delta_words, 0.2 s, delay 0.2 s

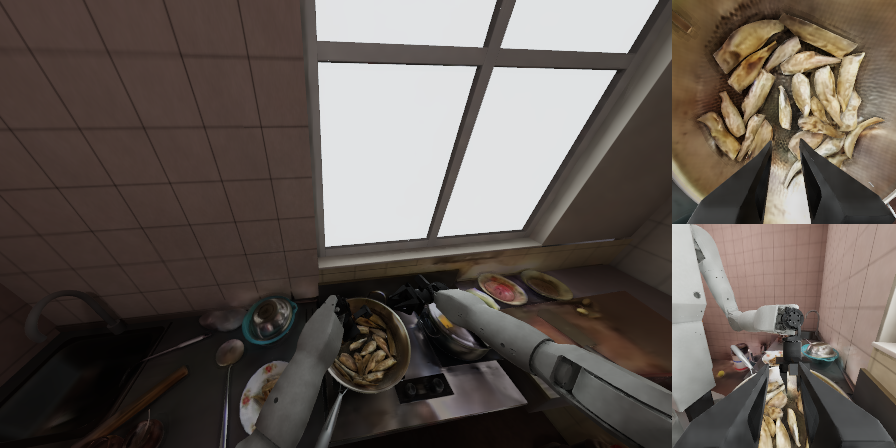R 204 588 431, -94 -15 -31, -32 -1 95, 35. L 58 755 411, 28 95 10, 39 -2 -92, 33. Base. Camera 870, 0 51 86, 100 0 0

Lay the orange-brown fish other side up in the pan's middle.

R right 0 open 1 L left 18 up 32 away 5 tipaway 1 ccw 1 tipleft 1 open 1 B500500500
